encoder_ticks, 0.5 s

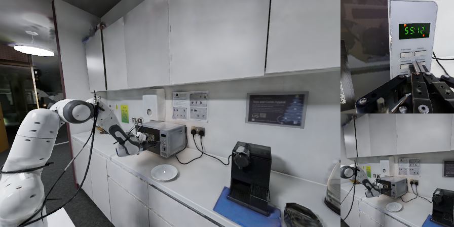R joints -1 20 6 -119 -151 128 -20, 758 -19 159, 95 -31 -2, -31 -95 0, 0. Camera -7 -703 540, 80 59 -13, 59 -81 -2
2031,2271,2118,691,329,3501,1822,0

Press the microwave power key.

2028,2268,2115,697,307,3502,1831,0
